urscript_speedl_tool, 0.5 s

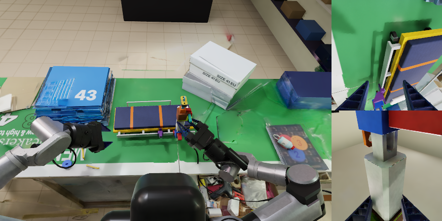R 96 693 458, -76 -19 63, -64 1 -77, 40. L -218 764 408, 36 83 42, -24 -36 90, 50. Camera 922, 3 81 59, 100 -4 0

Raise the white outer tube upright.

speedl(in_tool([0.016, 0.000, -0.003, 0.00, 0.00, 0.00]), a=5) # right
rq_move(255) # right
speedl(in_tool([0.000, 0.000, 0.000, 0.00, 0.00, 0.00]), a=5) # left
rq_move(136) # left
